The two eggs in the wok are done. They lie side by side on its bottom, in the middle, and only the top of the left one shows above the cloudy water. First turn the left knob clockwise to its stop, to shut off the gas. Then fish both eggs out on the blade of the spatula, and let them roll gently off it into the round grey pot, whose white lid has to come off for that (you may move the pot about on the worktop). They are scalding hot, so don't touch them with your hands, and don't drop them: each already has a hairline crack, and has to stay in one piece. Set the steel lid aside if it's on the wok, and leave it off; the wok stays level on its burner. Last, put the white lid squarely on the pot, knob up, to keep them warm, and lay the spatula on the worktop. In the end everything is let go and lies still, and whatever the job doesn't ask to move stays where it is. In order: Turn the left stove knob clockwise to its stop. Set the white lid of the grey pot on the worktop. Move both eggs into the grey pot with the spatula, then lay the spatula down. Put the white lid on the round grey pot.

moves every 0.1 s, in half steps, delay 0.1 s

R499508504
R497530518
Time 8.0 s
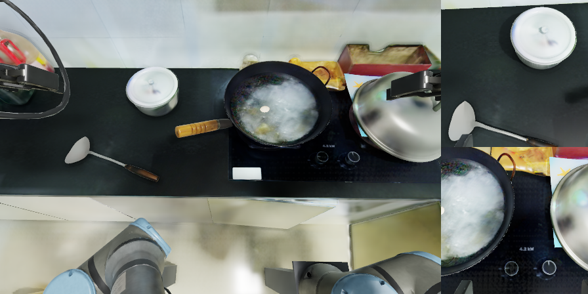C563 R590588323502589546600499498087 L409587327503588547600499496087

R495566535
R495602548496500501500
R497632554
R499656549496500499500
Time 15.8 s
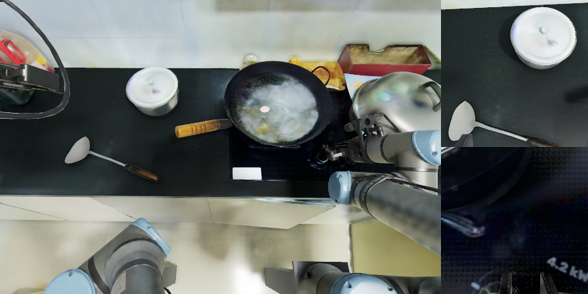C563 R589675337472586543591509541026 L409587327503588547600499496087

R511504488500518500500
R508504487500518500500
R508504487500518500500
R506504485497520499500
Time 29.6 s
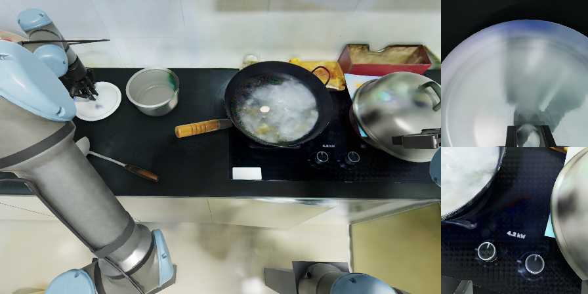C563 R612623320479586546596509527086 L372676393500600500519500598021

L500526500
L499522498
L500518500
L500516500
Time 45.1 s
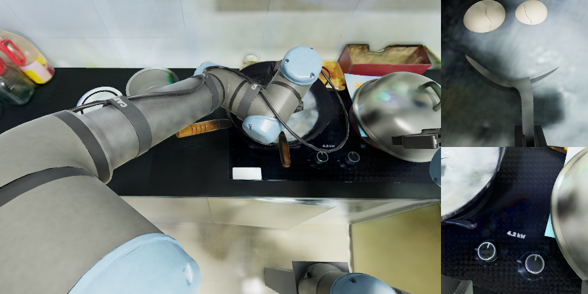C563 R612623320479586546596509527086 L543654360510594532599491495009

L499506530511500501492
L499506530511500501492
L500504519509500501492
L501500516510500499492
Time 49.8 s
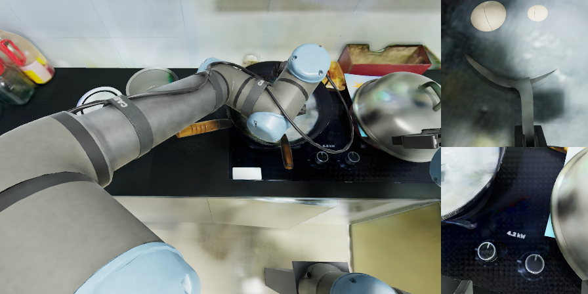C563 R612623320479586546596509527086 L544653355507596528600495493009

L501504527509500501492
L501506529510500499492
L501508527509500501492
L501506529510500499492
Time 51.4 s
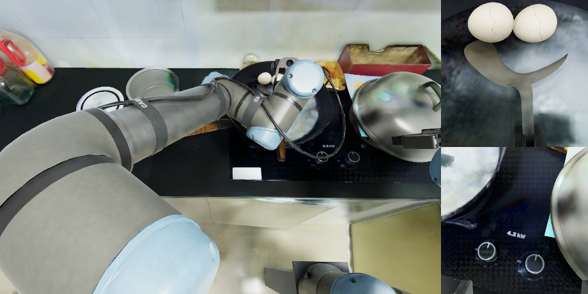C563 R612623320479586546596509527086 L544655371507587549600496492009

L501496510504500499492
L501494508504500499492
L501496508
L498496507504500499492
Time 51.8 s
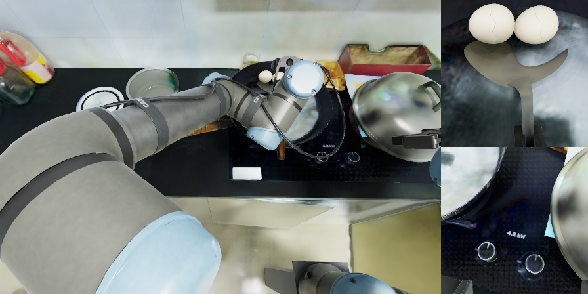C563 R612623320479586546596509527086 L544654372507586551600496492009

L500498506
L500496506
L501496504502500499492
L502496506
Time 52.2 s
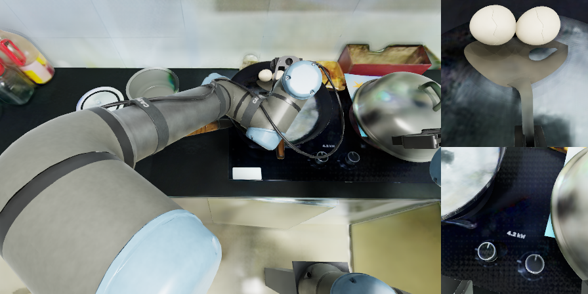C563 R612623320479586546596509527086 L544654373508585552600496492009

L500496506503500497492
L499498504
L499496504
L501494504504498499492
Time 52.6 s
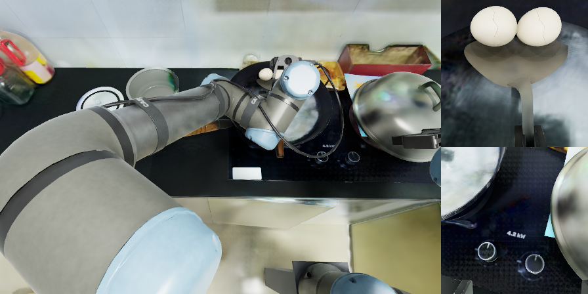C563 R612623320479586546596509527086 L544654374509584553600495492009

L500494506
L500494506503498497492
L499498504501500496492
L501498504
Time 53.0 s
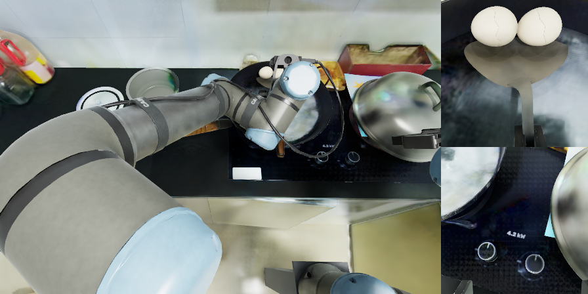C563 R612623320479586546596509527086 L544653375509583555600494493009

hold
hold
hold
L501490508508500499492
L500482519515500499492
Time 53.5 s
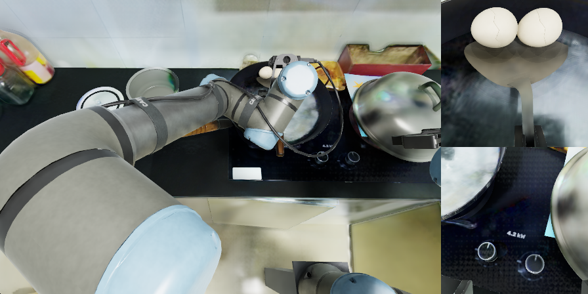C563 R612623320479586546596509527086 L544653376510583555599493493009

L499468530521500499492
L500460532523500501492
L499450536527500499492
L500446538527500499492
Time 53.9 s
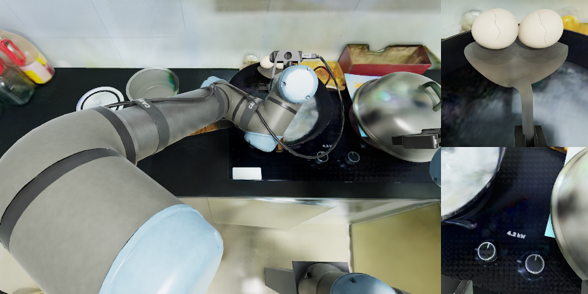C563 R612623320479586546596509527086 L544646381511575566599493492009

L498446539525500498492
L495444535522500497492
L491436530514500497492
L485432524506498500492
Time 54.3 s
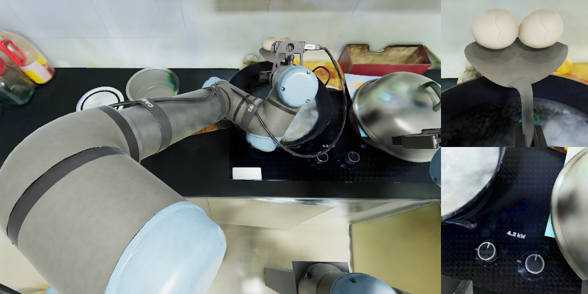C563 R612623320479586546596509527086 L543636387512564576599493491009

L480436517
L478448511502494499492
L475468508502494499492
L476482504500494500492
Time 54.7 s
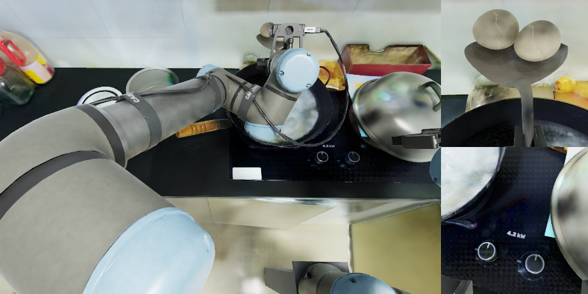C563 R612623320479586546596509527086 L540627390510562578600493493009

L470492504500494500492
L467494503500492500492
L465492503500492500492
L465492503500492500492
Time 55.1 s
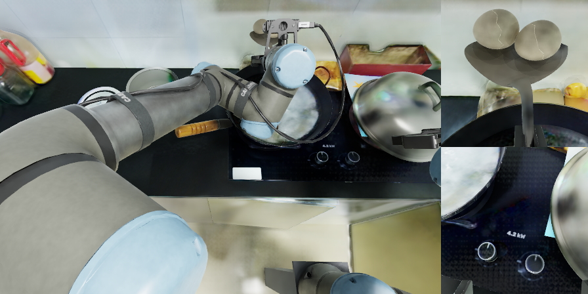C563 R612623320479586546596509527086 L535625391507562578600493497009

L475496502
L475496502502494499492
L473494503
L465492503500494500492
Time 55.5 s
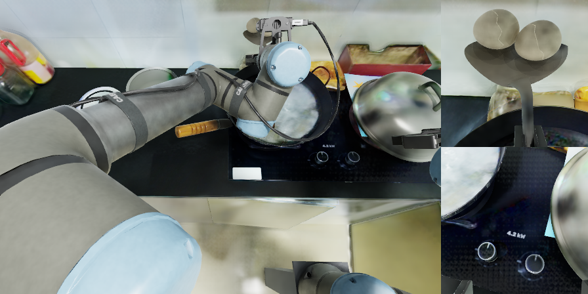C563 R612623320479586546596509527086 L530624392504562578600493500009

L465492503500494500492
L467494503500492500492
L465494503502492499492
L471494501500494500492
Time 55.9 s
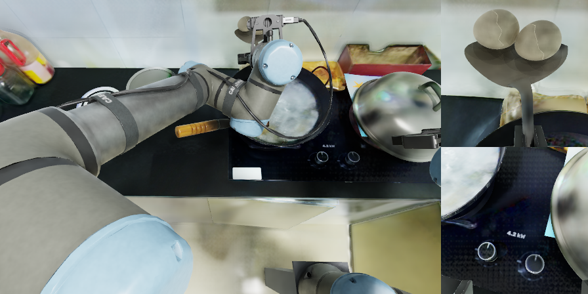C563 R612623320479586546596509527086 L524623392501562578600493504009

L469494502
L469494502500496500492
L465494503
L467494503502494499492
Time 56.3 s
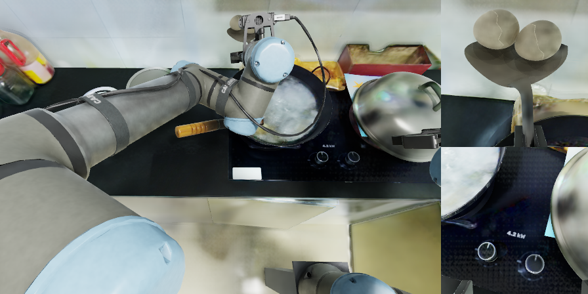C563 R612623320479586546596509527086 L519622393499562578600493507009

L465494503
L467494503500494500492
L467494503
L467494503
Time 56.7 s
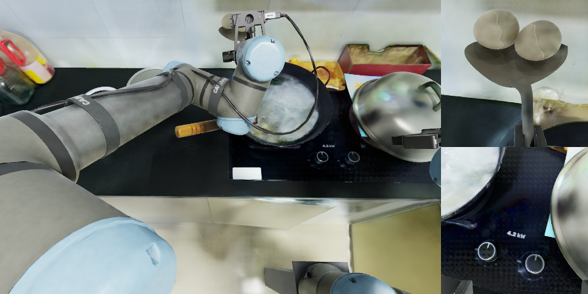C563 R612623320479586546596509527086 L513622393497562579599493510009

L465496503
L466494505500498500492
L467496503
L467496503
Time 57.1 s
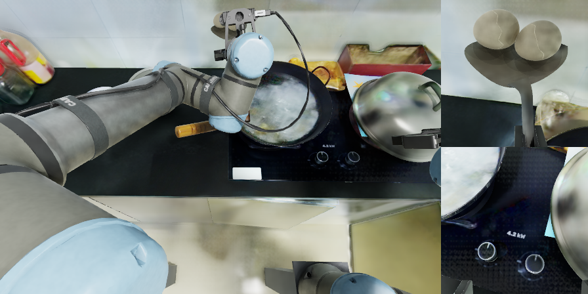C563 R612623320479586546596509527086 L507621394496562578599493511009

L467496503
L468494504502498499492
L467494503
L467496503
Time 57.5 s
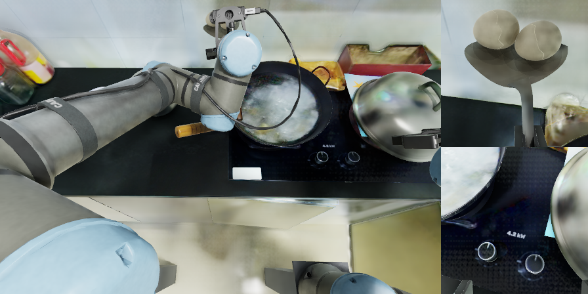C563 R612623320479586546596509527086 L501620395495562579599493512009

L467496503
L467496503
L467496503
L467496503
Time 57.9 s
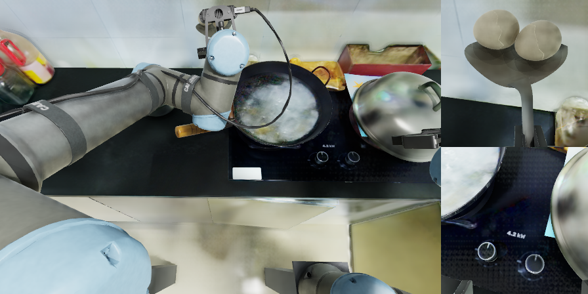C563 R612623320479586546596509527086 L495620395495561579599493512009

L470496504
L469496502
L467494503
L465496503
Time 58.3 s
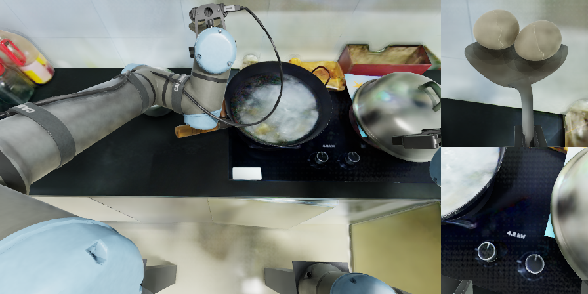C563 R612623320479586546596509527086 L490619396495561579599493512009

L465494503500498500492
L467496503
L467494503
L469498502
